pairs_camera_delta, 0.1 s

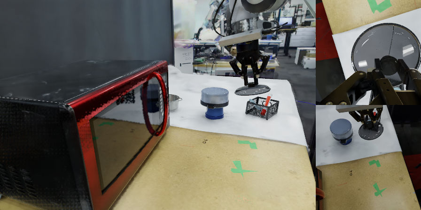R 343 -85 765, 19 96 21, -73 0 68, 31. Camera 394, -4 -94 -35

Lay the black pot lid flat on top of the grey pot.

position x=-20 y=-16 z=+37 rotation rx=+2.1 ry=+1.8 rz=+2.4 grip=-31
